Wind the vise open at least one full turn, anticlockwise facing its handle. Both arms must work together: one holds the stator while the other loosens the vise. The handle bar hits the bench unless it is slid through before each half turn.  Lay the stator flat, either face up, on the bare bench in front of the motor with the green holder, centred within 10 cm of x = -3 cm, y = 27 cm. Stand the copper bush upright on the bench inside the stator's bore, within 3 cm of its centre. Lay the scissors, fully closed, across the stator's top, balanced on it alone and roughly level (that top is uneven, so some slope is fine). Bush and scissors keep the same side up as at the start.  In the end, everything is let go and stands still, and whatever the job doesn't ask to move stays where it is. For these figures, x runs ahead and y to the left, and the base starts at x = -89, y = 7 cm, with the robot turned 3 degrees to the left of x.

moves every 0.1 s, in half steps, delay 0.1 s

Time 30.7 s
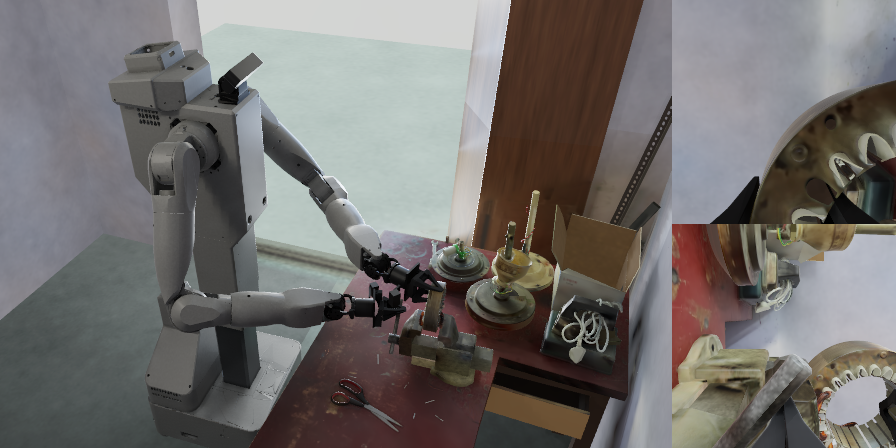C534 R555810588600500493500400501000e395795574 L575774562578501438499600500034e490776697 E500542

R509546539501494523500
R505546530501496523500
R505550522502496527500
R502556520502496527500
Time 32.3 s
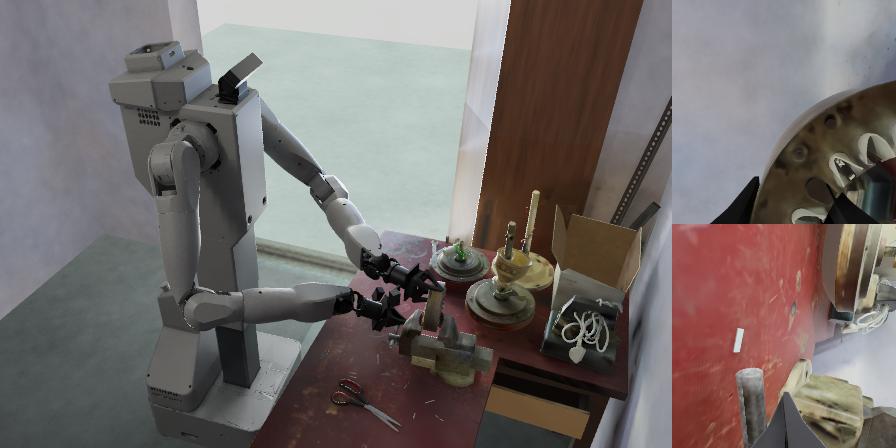C534 R558830595592539496539408500000e403794574 L575774563578500438499600499034e491775697 E500542

R494514500
R494512502
R494514502
R496512501
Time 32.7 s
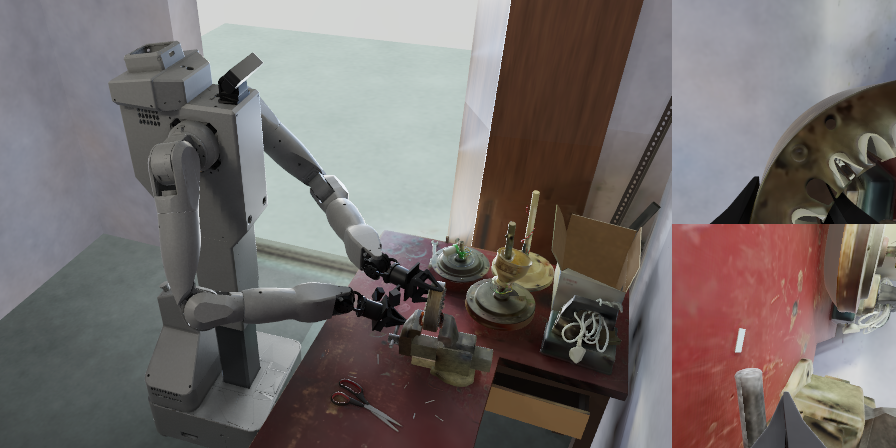C534 R558830595592540496540408500000e403794574 L575774563578500438499600500034e491775697 E500542

R496510501
R496508501
R496506501
R496506501
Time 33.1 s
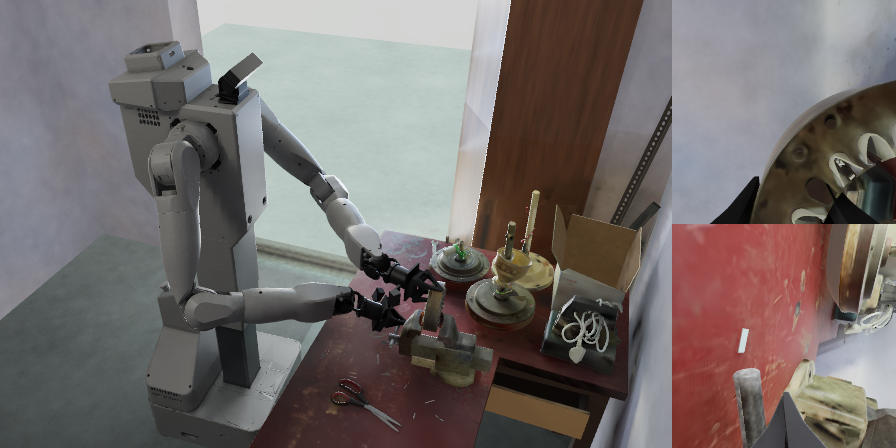C534 R558831595591540496540409500000e403794574 L575774563578500438499600500034e491775697 E500542

R496506501
R499504503
R498504501
R498504501
R487494506501500496500 L498490501
R476484512501500489500 L496482501499500498490
R455476517500498487500 L498474501
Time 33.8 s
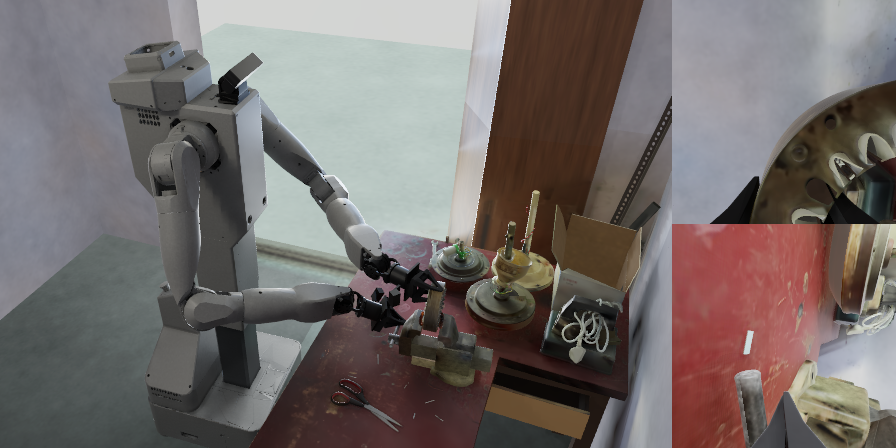C534 R557832597592540497540408499000e402794574 L575774563578501438499600500034e491775697 E500542

R445468512498500486500 L498466501
R438464503498500486500 L495458497
R435456502497500484500 L494450496
R460460498498500488500 L493450492494502494490
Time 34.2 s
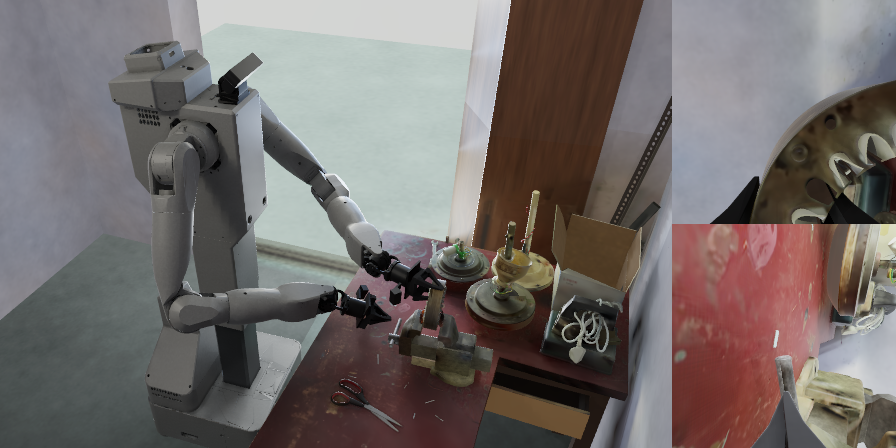C534 R544831601593537498537407499000e391794572 L576774564579504439497600502034e492774698 E500542

R465460495498502488500 L493444490494502494490
R465458495498502486500 L493440490494502494490
R466450498497500484500 L493440490494502494490
R478468497497500490500 L493446492493502492490
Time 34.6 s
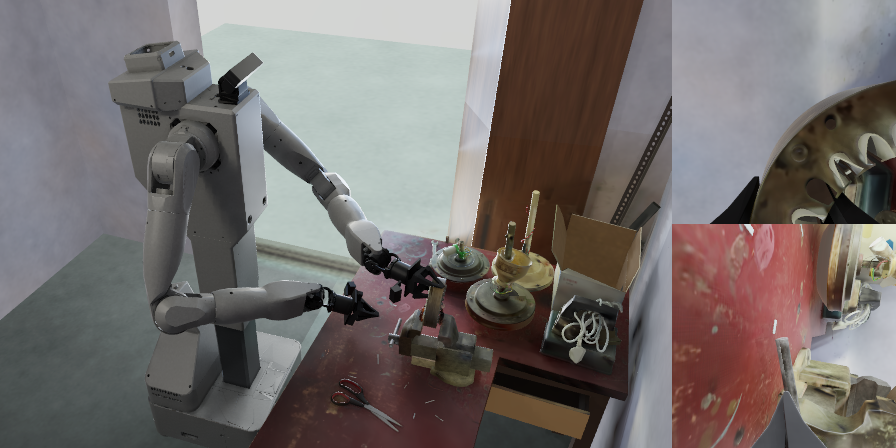C534 R534827603595532499532405499000e381793570 L576771564579504438497600502034e493774699 E500542

R483472493498502492500 L494450494494502494490
R487464494499502490500 L494456494496500493490
R488460495498500488500 L496456495496500495490
R489466493498500488500 L496454495496502493490
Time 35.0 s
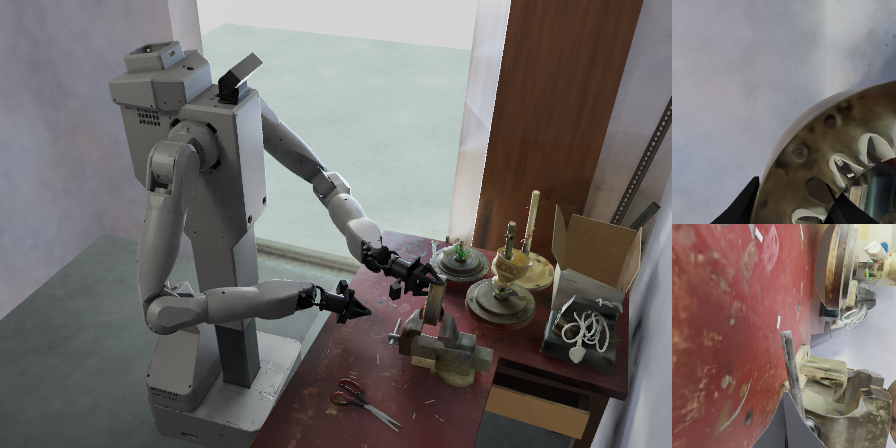C534 R529827603595532498532405499000e376792569 L576769564579504439497600502034e494773699 E500542

R491470492497502490500 L494454494494502494490e496502493
R496468493497502490500 L494452494493502492490e495502491
R498464494499500490500 L493454492494502494490
R498466494499500490500 L487460487494502494490
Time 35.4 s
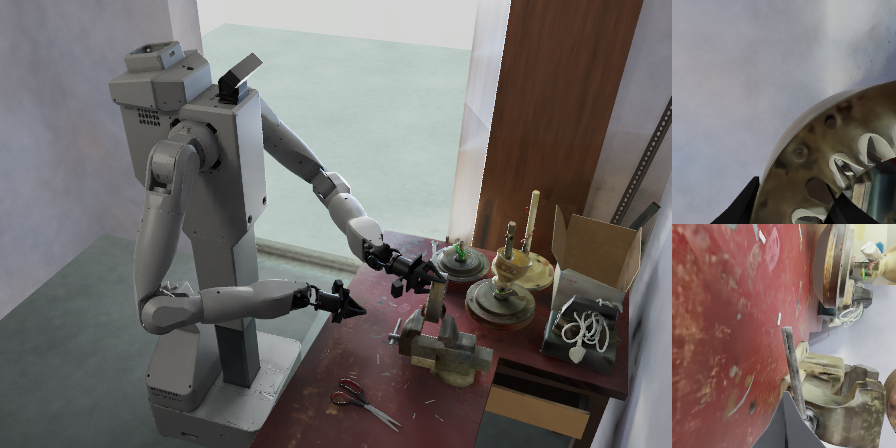C534 R526826604595531498531405499000e373791568 L577767565579503439497600502034e494773699 E500542

R499466492497500490500 L486460488494502494490
R504470494497500490500 L486460488494502494490
R508470493497502490500 L486460488494502494490
R510470493497502490500 L487460487494502494490
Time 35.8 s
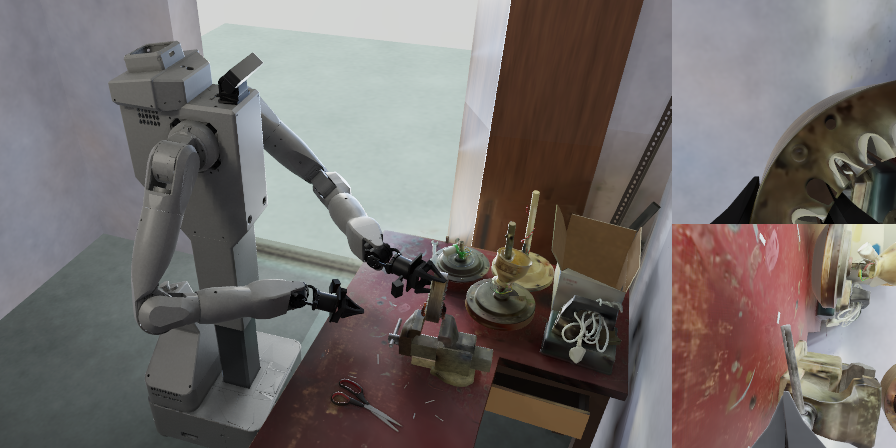C534 R524826603595530498530405499000e372790567 L577767565579504439497600502034e494773699 E500542

R511470494499500492500 L487462487494502496490
R511470494499500492500 L488466489494502496490
R511470494499500492500 L494474494496502495490
R509478495498500494500 L499484498
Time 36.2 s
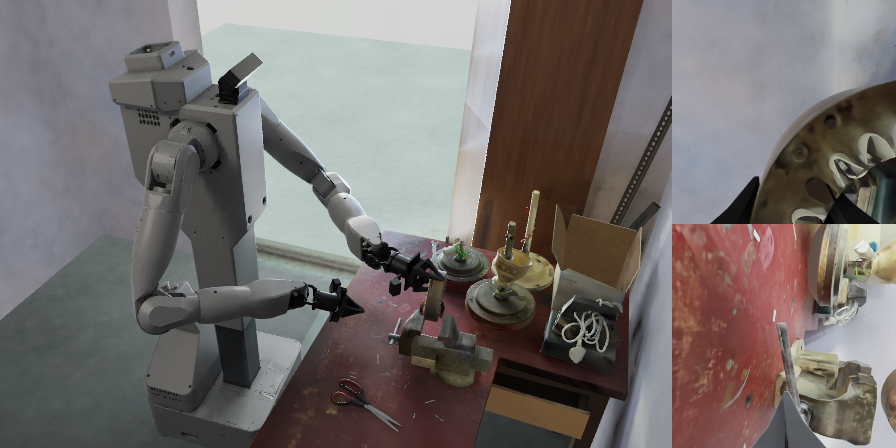C534 R524824603596529498529404499000e372790567 L575764563579501438499600501034e494773698 E500542

R505488496 L505496503
R503492497 L506502504
R502496499 L503504503
L503504503
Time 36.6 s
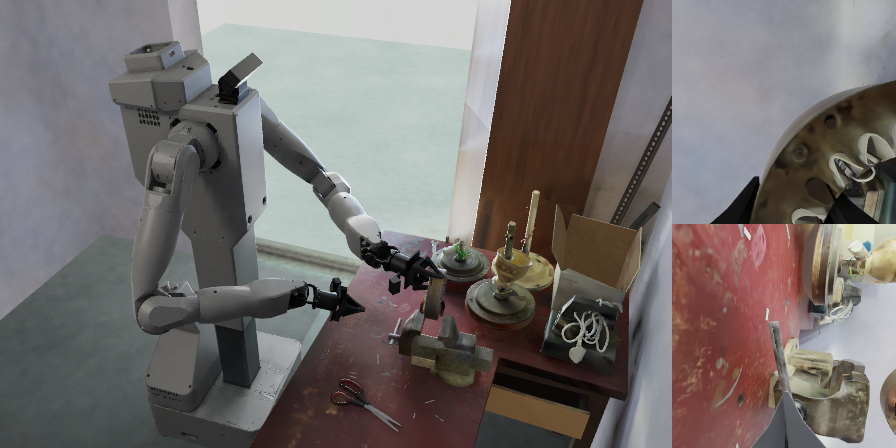C534 R525823603596528498528404500000e372790567 L575762563578500438500600500034e494773698 E500542

L503504503
L503504503
L503504501
hold
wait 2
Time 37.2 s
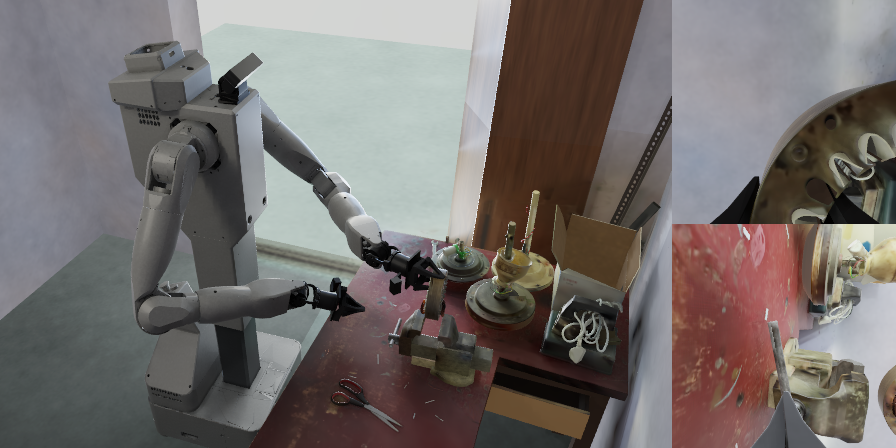C534 R525823603596528498528404500000e372790567 L575763563579500438500600500034e494773698 E500542

hold
L499494517506504511490
L500490538513506521490
L502486552517508526490
L510480558516508524490
